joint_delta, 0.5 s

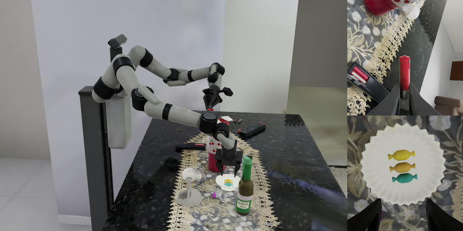R joints -53 49 -36 -53 -13 -6 -81, 523 -438 82, 4 14 -99, 99 -15 1, 46. L joints -42 27 -22 -94 82 88 -23, 435 -6 203, -22 -83 -51, -51 -35 78, 9. Camera 438 -1755 800, -9 93 -34, 100 10 0

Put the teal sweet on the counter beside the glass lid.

R504488497502495511505501 L445566302444926252684496
